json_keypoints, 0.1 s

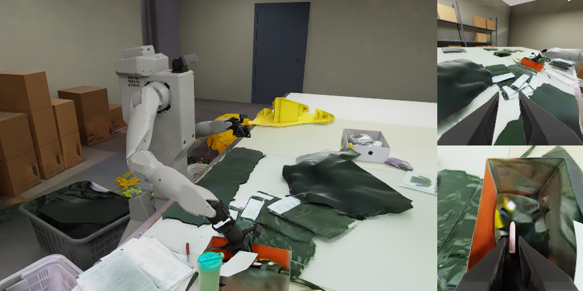R 701 -693 87, 60 6 -80, 9 -100 0, 24. L 450 130 271, 64 -76 -8, -76 -64 11, 35. Camera 928 -1651 881, -32 88 -34, 94 34 0
{"right": {"points": [629.2, -699.7, 183.0, 698.8, -670.9, 87.0, 702.7, -715.2, 86.8]}, "left": {"points": [373.9, 222.0, 281.4, 429.6, 112.4, 274.4, 471.4, 148.0, 268.1]}}

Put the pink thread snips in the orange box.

{"right": {"points": [623.0, -701.5, 190.8, 693.7, -672.4, 95.5, 697.6, -718.3, 95.6]}, "left": {"points": [373.9, 222.0, 281.3, 429.4, 112.2, 274.3, 471.8, 148.4, 267.9]}}
